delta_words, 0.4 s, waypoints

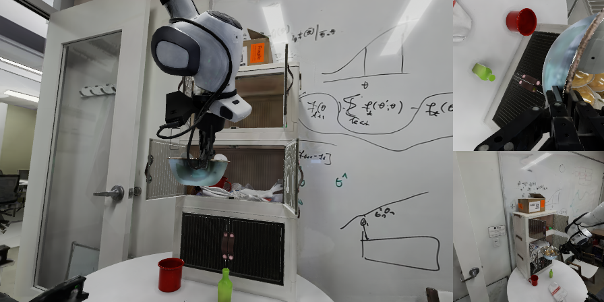R -63 -17 602, -14 77 62, -22 -63 74, 9. Camera 423, 0 -8 100, 100 -4 0

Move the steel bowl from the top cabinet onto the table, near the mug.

R left 17 down 59 near 14 ccw 1 tipright 2 close 9
